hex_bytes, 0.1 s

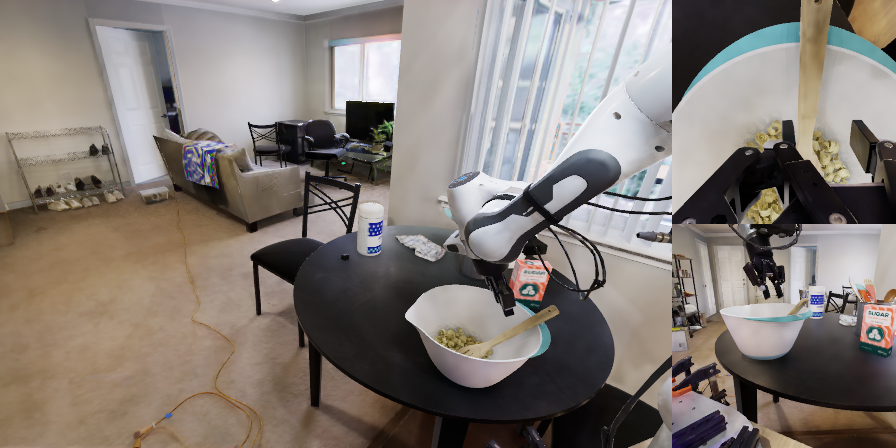R 410 498 636, 43 90 -3, -5 -1 -100, 45. Camera 706, 0 41 91, 100 -1 0

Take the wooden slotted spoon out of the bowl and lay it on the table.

80A8028A180780E7F77B6
